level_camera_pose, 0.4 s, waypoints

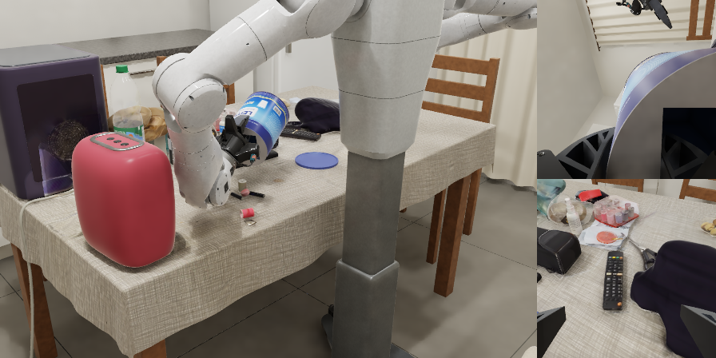R 282 369 1697, -75 58 32, 40 1 92, 89. L -56 393 1328, 35 -34 87, 13 94 31, 26. Camera 577, 0 39 92, 100 0 0
R570592674425558532540501592089 L486598582535466587513594531026

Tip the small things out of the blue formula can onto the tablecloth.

L491601589549518585491598484000
